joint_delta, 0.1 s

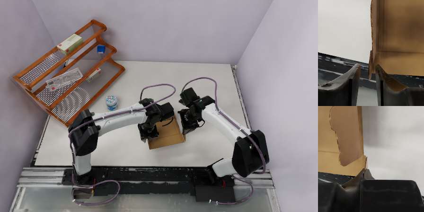R joints 28 82 60 -57 -8 16, 201 -162 101, 11 21 -97, 23 -96 -18, 0. L joints -60 107 88 -74 -9 -74, 157 17 105, 12 10 -99, 23 -97 -7, 24. Camera -184 1 969, 52 -4 -85, 0 -100 5

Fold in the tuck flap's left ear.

R500500500500500500513 L500500500500500500501
